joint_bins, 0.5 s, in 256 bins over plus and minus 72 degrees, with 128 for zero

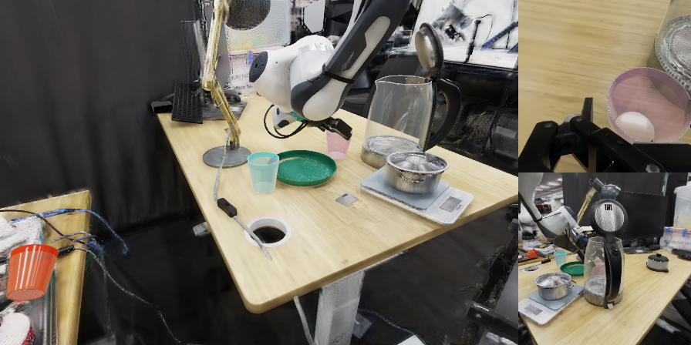R joints 10 49 -8 -90 -50 115 -50, 646 -143 72, -10 -78 -62, -99 11 2, 87. Camera 202 531 378, 67 -56 -48, -66 -75 -3

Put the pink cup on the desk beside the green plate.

128 121 128 125 128 125 125 255
